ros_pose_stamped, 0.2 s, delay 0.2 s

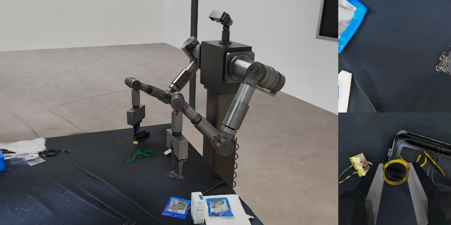R 487 -157 59, 1 0 -100, -67 -74 0, 19. L 458 429 121, 2 3 -100, 1 -100 -3, 80. Camera 946 1677 872, -32 -88 -34, -94 34 0
right_pose: {position: {x: 0.4875, y: -0.1566, z: 0.0589}, orientation: {x: -0.933, y: 0.361, z: -0.003, w: 0.001}}
right_gripper: {position: 0.0189}
left_pose: {position: {x: 0.4580, y: 0.4294, z: 0.1213}, orientation: {x: -1.000, y: -0.005, z: -0.010, w: 0.013}}
left_gripper: {position: 0.0800}

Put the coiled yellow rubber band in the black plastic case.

right_pose: {position: {x: 0.4287, y: -0.2018, z: 0.0475}, orientation: {x: -0.882, y: 0.471, z: -0.002, w: 0.002}}
right_gripper: {position: 0.0134}
left_pose: {position: {x: 0.4595, y: 0.4307, z: 0.1225}, orientation: {x: -1.000, y: -0.005, z: -0.011, w: 0.013}}
